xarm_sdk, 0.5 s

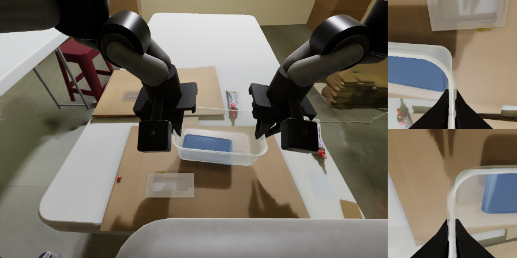R 322 -81 78, -1 15 -99, 7 99 15, 6. L 327 88 81, 4 -16 -99, 8 98 -16, 5. Base. Camera 63 56 365, 69 -1 -73, 0 -100 1
right.set_servo_cartesian([322.1, -80.8, 78.3, 171.2, -1.3, 176.3])
right.set_gripper_position(61)
left.set_servo_cartesian([327.2, 87.6, 80.6, -171.1, 2.8, 175.9])
left.set_gripper_position(51)
base.move(0.0, 0.0, 0.0)

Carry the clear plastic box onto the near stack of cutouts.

right.set_servo_cartesian([301.3, -51.4, 62.9, 171.1, -1.2, 179.6])
right.set_gripper_position(0)
left.set_servo_cartesian([297.1, 117.0, 66.0, -170.9, 2.7, 179.1])
left.set_gripper_position(0)
base.move(-0.2, 0.0, 0.0)
